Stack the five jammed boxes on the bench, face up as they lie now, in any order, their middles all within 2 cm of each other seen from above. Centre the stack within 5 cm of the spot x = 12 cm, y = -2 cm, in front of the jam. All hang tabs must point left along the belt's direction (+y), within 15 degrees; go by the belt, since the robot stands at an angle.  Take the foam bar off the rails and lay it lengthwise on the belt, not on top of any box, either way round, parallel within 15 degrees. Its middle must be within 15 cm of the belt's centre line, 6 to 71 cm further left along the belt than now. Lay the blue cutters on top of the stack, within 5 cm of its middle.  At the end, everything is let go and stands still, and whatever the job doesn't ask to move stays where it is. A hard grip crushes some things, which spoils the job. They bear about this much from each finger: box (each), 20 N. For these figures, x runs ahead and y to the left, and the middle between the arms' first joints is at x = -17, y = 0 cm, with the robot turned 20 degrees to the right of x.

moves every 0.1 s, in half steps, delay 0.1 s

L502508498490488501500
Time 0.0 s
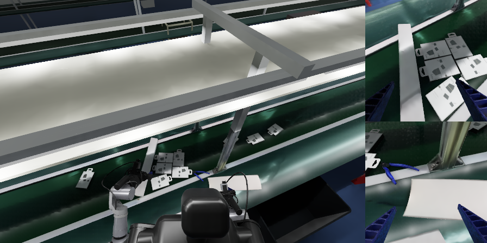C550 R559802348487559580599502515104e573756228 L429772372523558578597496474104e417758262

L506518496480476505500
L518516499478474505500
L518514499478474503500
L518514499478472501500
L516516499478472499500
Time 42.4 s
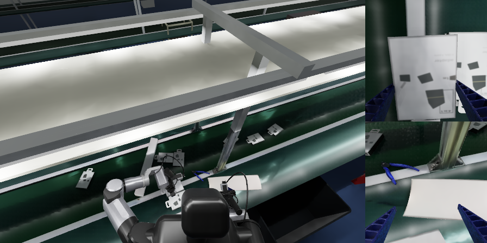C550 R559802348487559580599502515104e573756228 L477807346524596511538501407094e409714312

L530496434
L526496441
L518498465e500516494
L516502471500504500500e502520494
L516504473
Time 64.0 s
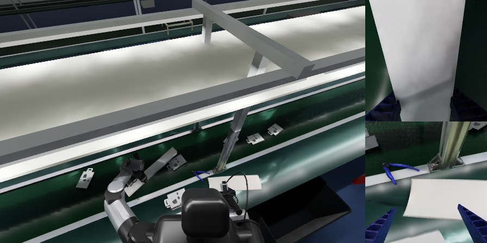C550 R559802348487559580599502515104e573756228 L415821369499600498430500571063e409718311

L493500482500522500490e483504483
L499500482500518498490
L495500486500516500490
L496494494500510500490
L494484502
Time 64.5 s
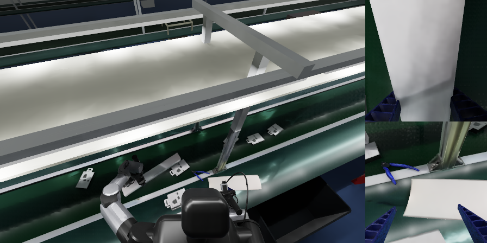C550 R559802348487559580599502515104e573756228 L414821365499600499443500582063e405717308

L496462504500500498490
L500446506502500496490
L500462506
L502488502
hold
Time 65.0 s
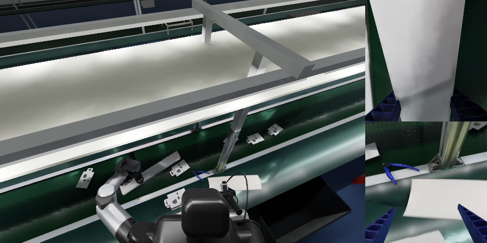C550 R559802348487559580599502515104e573756228 L413813366500600500443500582063e402713306

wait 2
L478498493500504500490
L459498485500508500490
L437500478500508500490
L433500476500510500490
L449500485
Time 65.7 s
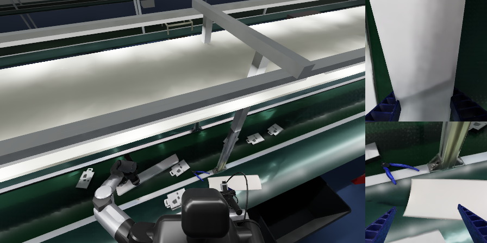C550 R559802348487559580599502515104e573756228 L403813362500600499450501587063e399712303

L451500485500504500490
L443500480502510500490
L424500473502510502490
L429504476500510500490
L431506478500508500490
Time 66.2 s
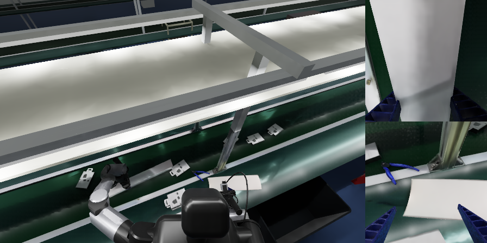C550 R559802348487559580599502515104e573756228 L390813357500600500457500590063e396712299

L439506478500506502490
L465504486
L475510490500502500490
L472516492500506500490
L473518488
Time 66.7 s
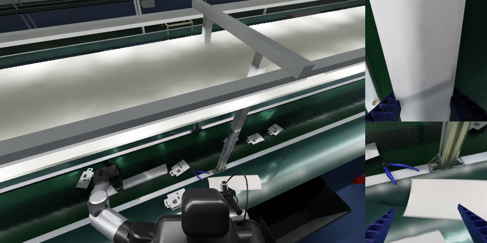C550 R559802348487559580599502515104e573756228 L379815353500600500463500593063e395714298

L486508495
L492512498500502498490
L496516500
L494516498500502500490
L496512498
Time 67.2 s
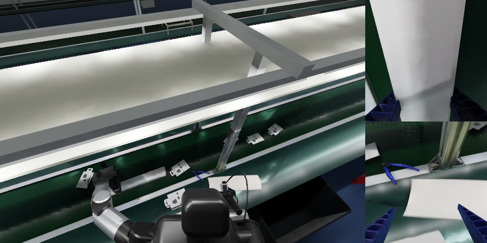C550 R559802348487559580599502515104e573756228 L376819352500600500465500594063e398718299

L498512500
L500514500
L500512500
L500508500
L498506500
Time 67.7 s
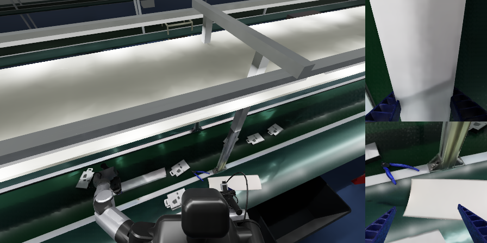C550 R559802348487559580599502515104e573756228 L375821352500600500465500594063e399720300

L500504500500500500523
L500502502500500500523
L500500502500500500518
hold
hold
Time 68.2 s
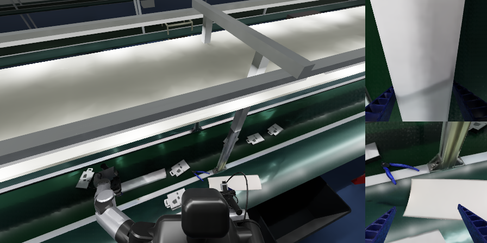C550 R559802348487559580599502515104e573756228 L375822352500600500465500594085e400720300

hold
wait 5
L500454500500500500518
L500406500500500500518
L518422507500518504511
L547464515500536504500
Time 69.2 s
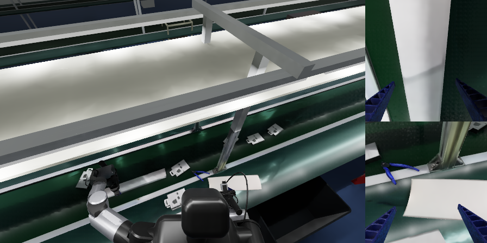C550 R559802348487559580599502515104e573756228 L376809353498600500469500595103e395712298

L561486518498542504500
L551488517498540506500
L557494520500540506500
L559498520500540506500
L559500520500540504500
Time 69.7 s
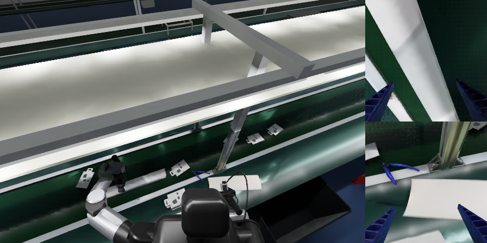C550 R559802348487559580599502515104e573756228 L389807357494600500501500600103e395708299

L559498520500540504500
L557498518502540506500
L559500520502540506500e509512511
L559502518502540504500e511516511
L561502520502540502500
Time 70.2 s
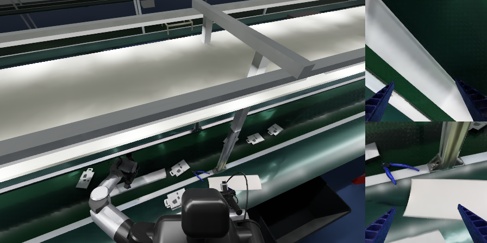C550 R559802348487559580599502515104e573756228 L403806363489599504537500593103e398709302

L557500518502540506500
L559500520504540506500
L559500518504540504500
L557502520504540502500
L559502520504540502500
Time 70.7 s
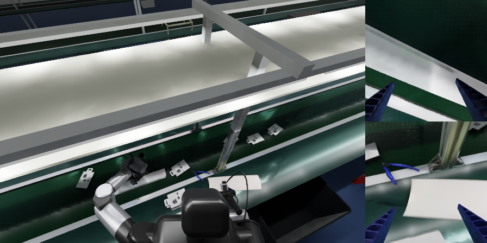C550 R559802348487559580599502515104e573756228 L419806368488599512570500571103e402711307

L559502520504538504500
L559500520506540504500
L559500520506540502500
L557502518504540502500
L559502520506540502500e519518511
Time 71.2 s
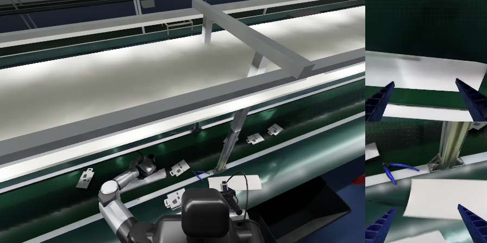C550 R559802348487559580599502515104e573756228 L432806373490598520589500545103e406712310

L559502520506538502500e517520509
L559502516504538500500
L557502518504538500500
L557500522506538500500
L557502520506538500500
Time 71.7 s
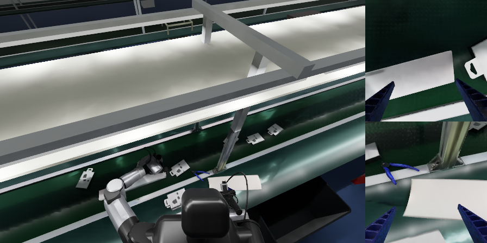C550 R559802348487559580599502515104e573756228 L447806379497596527599500510103e411715314

L555502519506538500500
L555504519506540498500
L555504519506538498500
L555504517506536498500
L557504520506538498500
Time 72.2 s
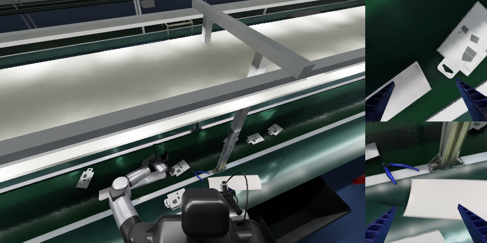C550 R559802348487559580599502515104e573756228 L461807384508595531597500474103e417717317

L555506519506538498500
L555506519504538496500e530522508
L553508517504538496500e532524508
L551510517504534496500
L529508512502520498500
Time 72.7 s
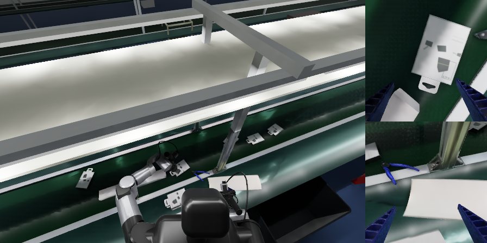C550 R559802348487559580599502515104e573756228 L476808388522593531581500441103e424721320

L527504512502516496500
L529506512502522496500
L531508512502520496500
L515504511502510498500
L512506507502508500500
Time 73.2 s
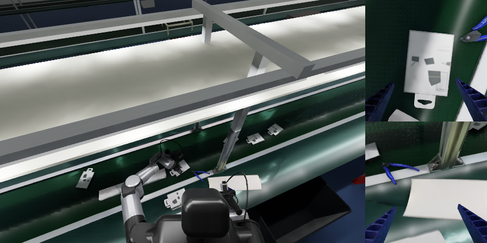C550 R559802348487559580599502515104e573756228 L483810391530591528568500427103e431723321

L516508505502510498500
L516508505500510498500
L510506505500508498500
L506506504500506500500
L506508502500506500500
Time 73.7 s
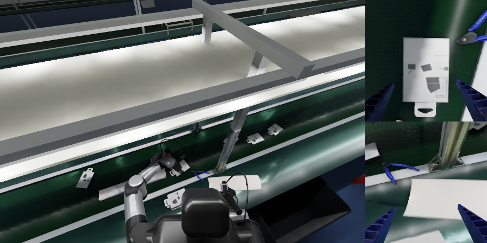C550 R559802348487559580599502515104e573756228 L487811392533591526562500421103e435724322

L508510502500508498500
L506510502502508498500
L502506502
L500504498
hold
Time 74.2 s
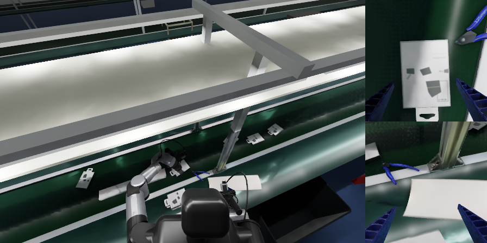C550 R559802348487559580599502515104e573756228 L488813393535591525557500418103e438726322

hold
L500522500
L502542500
L500546498
L496538500
L496526500
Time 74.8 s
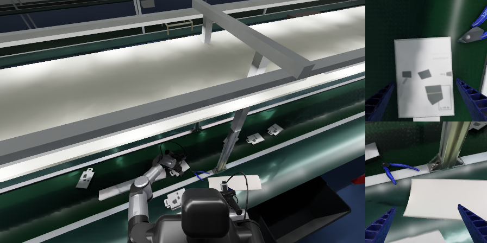C550 R559802348487559580599502515104e573756228 L488821393535590525557501418103e442729322

L498518498
L500508500498498500494
L500502500498498500494
L500498502500500500488
L500500500500500500488
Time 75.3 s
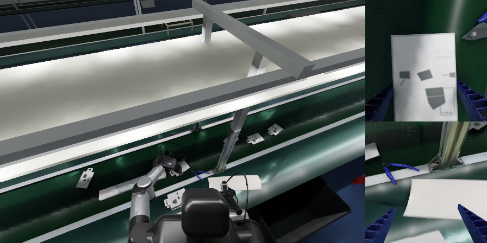C550 R559802348487559580599502515104e573756228 L488823393534591524558500418095e445730321

L500500500500500500488
L500500500500500500494
L500500500500500500494
L500488500500500500494
L500478500500500500504
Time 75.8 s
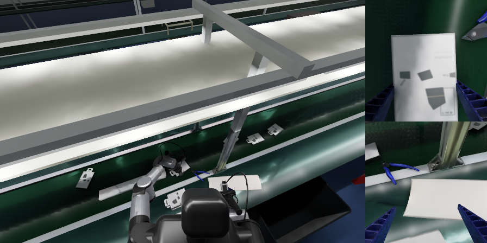C550 R559802348487559580599502515104e573756228 L488822392535591524558499418094e443729321

L498460502
L500448500
L500466502
L502490500
hold
